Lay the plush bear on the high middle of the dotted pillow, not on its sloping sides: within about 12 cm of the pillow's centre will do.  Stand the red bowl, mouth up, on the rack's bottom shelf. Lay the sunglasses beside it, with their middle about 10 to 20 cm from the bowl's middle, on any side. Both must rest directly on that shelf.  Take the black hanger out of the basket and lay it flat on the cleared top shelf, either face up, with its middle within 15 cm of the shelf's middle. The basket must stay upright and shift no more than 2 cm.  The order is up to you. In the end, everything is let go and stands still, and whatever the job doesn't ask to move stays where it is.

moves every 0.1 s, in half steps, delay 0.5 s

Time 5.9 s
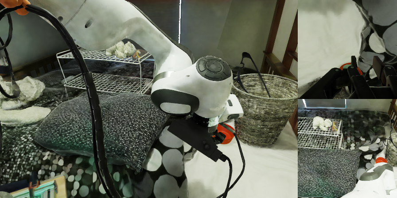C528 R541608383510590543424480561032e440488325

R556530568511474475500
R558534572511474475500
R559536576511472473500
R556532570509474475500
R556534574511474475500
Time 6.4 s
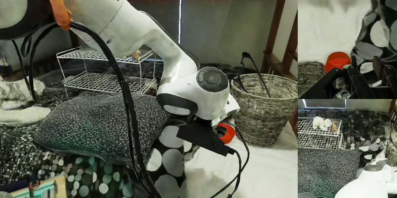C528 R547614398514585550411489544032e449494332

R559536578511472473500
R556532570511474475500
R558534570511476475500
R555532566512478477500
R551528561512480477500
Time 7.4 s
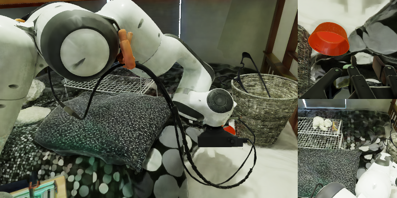C528 R559627423515575565401511510032e466511339

R525506525507492489500
R523506524507492491500
R522506522507494491500
R520506522507494491500
R520504518507494493500
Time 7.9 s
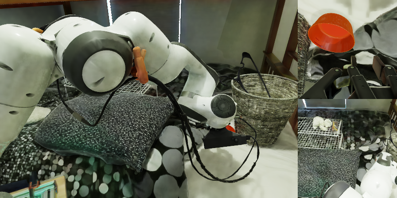C528 R563629428516572567402518504032e470517341

R518502514506496495500
R515498510506498495500
R511496507506498497500
R509496505
R509496505
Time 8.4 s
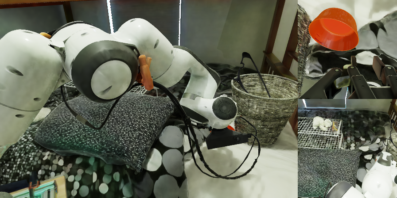C528 R565631431516571569402521500032e472520342

R509496505
R506496503
R504498504
hold
hold
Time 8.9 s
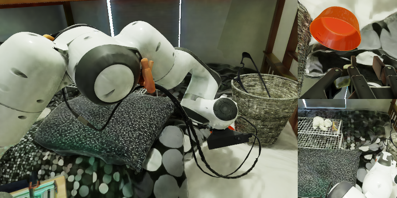C528 R566631432516570569402522500032e473522342

hold
hold
hold
hold
hold
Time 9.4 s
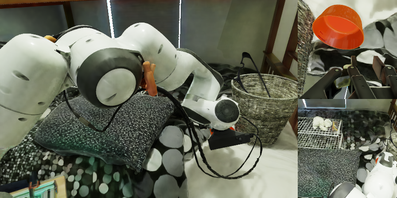C528 R567631433516569571403523500032e474522341

R503520512502500496500
R509538527503500494500
R514556539503500494500
R521566542503502492500
R524566538501504492500
R526560535501504492500
R524554534499504494500
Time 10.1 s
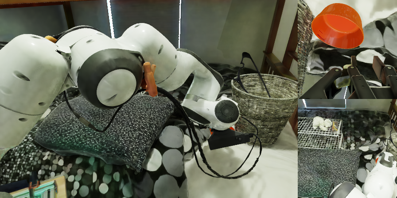C528 R567632434516568572403523499032e474523342

R524550534499506494500
R522548534497506494500
R520546532495504494500
R517534524495504494500
R516522514495504494500
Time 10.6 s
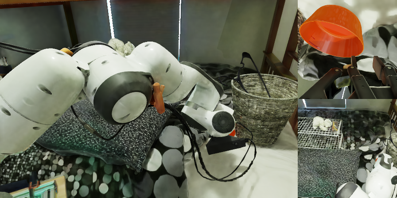C528 R568643440516565574403525499032e478534345

R509518507494504497468
R504516504494502497468
R502514504494502497471
R502512502494502497480
R502508502494502497490
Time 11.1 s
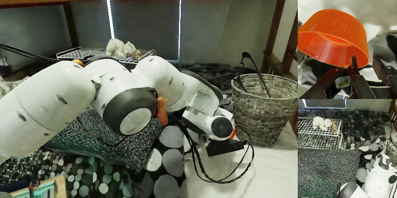C528 R570648445517564575403526500032e479541347

R502506500494502499495
R502506498496500500495
R502506496496500502495
R499506494
R499506494
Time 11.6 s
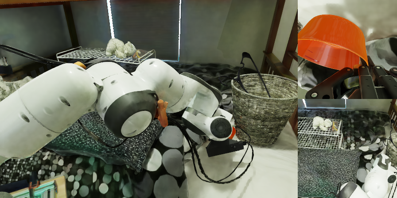C528 R570649446519564575404527501005e479543348

R499506494
R497506494
R491486489
R482464486
R474440479
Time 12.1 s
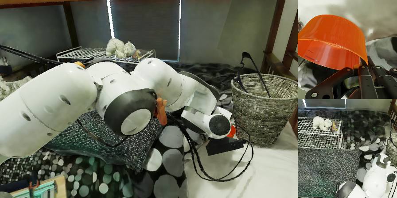C528 R571649446519565573404528500005e479543349

R461416474
R444386466496500502495
R429368459492500503495
R414360453490500505495
R423392458490500505495
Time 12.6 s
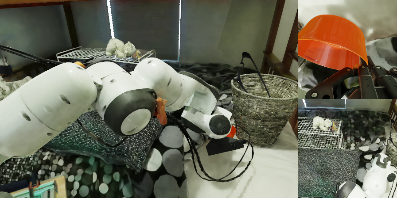C528 R571649446519566573404528500005e478541349

R416398451489498505495
R433432457490498505495
R446456466492498503495
R457472476
R466482486
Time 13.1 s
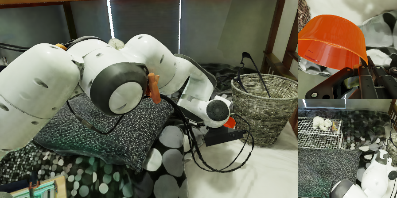C528 R565631442519568571404527500005e474527346

R473484491
R477482492
R481480494
R486482498
R490488499
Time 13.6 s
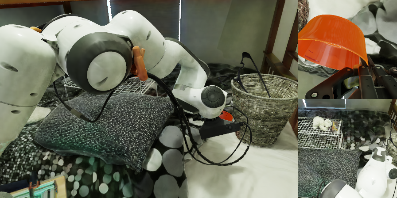C528 R560625438518571569403525500005e468516343

R494496501
hold
R502504504
R505504506
R505502506
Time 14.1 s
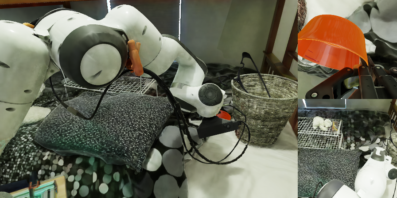C528 R557622437518571568403525498005e467514343

R507502505
R507502505
R507502505
R507502505
R506502503
R506502503
R506502503
R506500501
R504500502
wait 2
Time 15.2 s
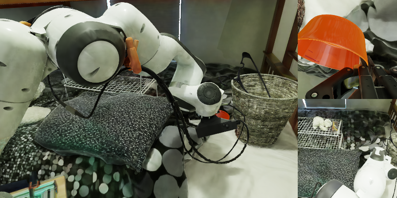C528 R556622437517571568403525498005e466513342

hold
hold
R472474499
R444450500500498500495
R409420500
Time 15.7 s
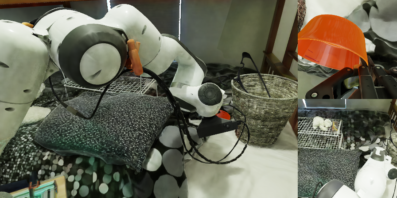C528 R557623437517571568403525499005e466512342

R381396493498496500495
R362384487498494500495
R389412478
R386416472494498503495
R377422475494498503495
R360420485494498505495
R358426493496498502495
